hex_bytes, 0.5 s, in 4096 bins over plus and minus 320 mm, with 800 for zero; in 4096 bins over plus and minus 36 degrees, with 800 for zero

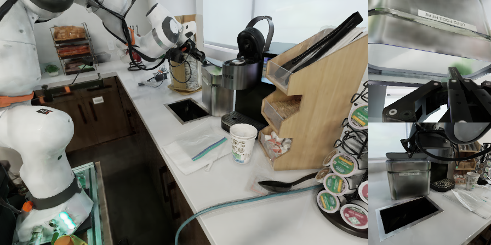R 82 227 988, 61 71 35, -48 -2 87, 0. Camera 482, -4 49 87, 100 8 0

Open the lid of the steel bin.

62876D8747F172E7F5FEF
